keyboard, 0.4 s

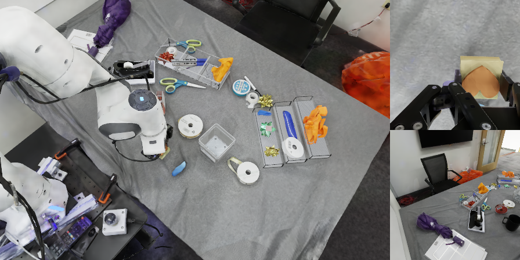R -127 917 385, 2 100 2, 62 -3 79, 49. Camera 985, 0 89 45, 100 0 0

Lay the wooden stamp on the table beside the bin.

> a23 f2 w39 q5 x40
